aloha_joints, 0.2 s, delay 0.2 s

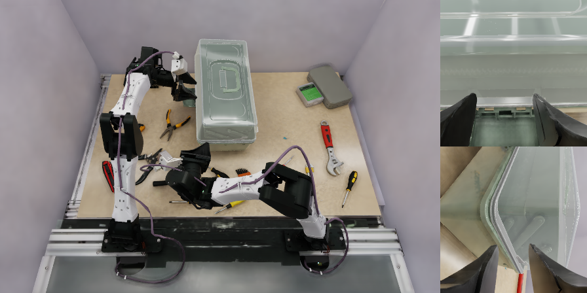R joints 76 117 72 20 72 -47, 281 68 159, 99 2 -16, 16 -30 94, 33. L joints -5 139 131 -48 72 59, 527 107 184, 7 -96 -29, -100 -5 -8, 64. Camera -161 15 972, 48 -1 -88, -1 -100 0
[-0.089, 2.427, 2.290, -0.832, 1.250, 1.037, 0.69, 1.328, 2.046, 1.252, 0.351, 1.255, -0.821, 0.35]

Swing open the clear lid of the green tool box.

[-0.083, 2.391, 2.297, -0.830, 1.309, 1.021, 0.54, 1.338, 2.100, 1.327, 0.260, 1.285, -0.783, 0.35]
